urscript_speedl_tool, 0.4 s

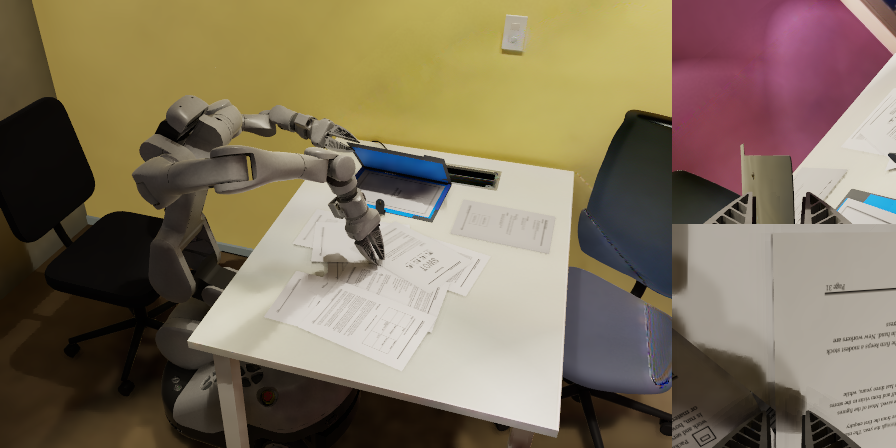R 120 1146 1501, 37 93 4, 66 -29 69, 18. L 56 1016 1956, 75 -1 -66, -46 71 -53, 25. Camera 1175, 0 56 83, 100 0 0

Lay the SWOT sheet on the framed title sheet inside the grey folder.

speedl(in_tool([0.003, -0.002, 0.010, 0.00, 0.00, 0.00]), a=5) # right
rq_move(215) # right
speedl(in_tool([0.000, 0.000, 0.000, 0.00, 0.00, 0.00]), a=5) # left
rq_move(200) # left
